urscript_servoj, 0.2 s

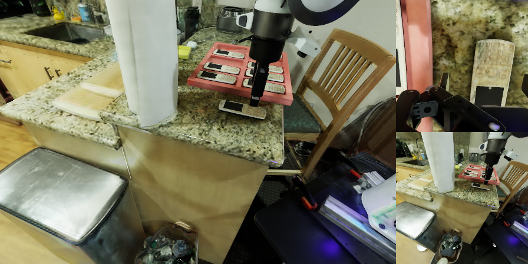R joints 13 -13 19 -143 4 130 -19, 374 229 46, -1 -2 -100, -73 68 -1, 88. Camera 31 608 335, 64 -38 -66, -46 -88 6
servoj([0.2262, -0.2250, 0.3252, -2.4929, 0.0739, 2.2619, -0.3323])
rq_move(0)

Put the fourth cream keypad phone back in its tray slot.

servoj([0.2408, -0.2525, 0.3428, -2.5849, 0.1085, 2.3415, -0.2862])
